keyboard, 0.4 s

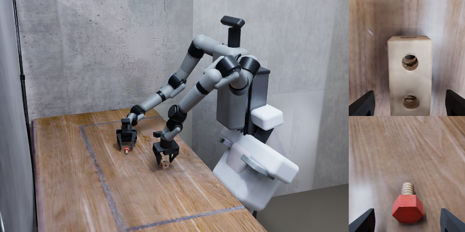R -234 802 1753, 8 43 -90, -100 0 -9, 50. L -44 792 1576, -10 97 20, 91 0 41, 56. Camera 824, 0 34 94, 100 0 0

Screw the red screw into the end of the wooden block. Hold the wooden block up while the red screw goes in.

R> d1 f7 s5 x6 L> a1 f9 s1 q1
